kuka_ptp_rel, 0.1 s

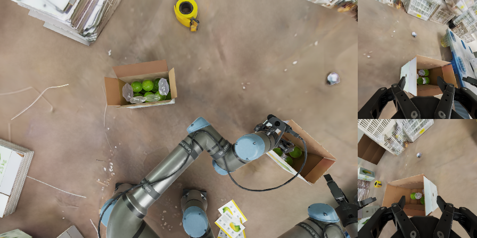R joints -156 -99 -99 -55 128 -14, 274 -734 300, 66 2 -75, -54 -68 -50, 88. L joints -132 -120 -75 -42 66 -18, 442 -519 301, 12 -65 -75, -54 -67 50, 88. Camera 484 -145 1108, -1 6 -100, 7 -100 -6

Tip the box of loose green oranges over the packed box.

R: PTP_REL {A1 0.01, A2 -1.65, A3 0.00, A4 1.33, A5 0.09, A6 -0.22}
L: PTP_REL {A1 0.21, A2 -1.31, A3 0.08, A4 1.11, A5 -0.13, A6 0.19}
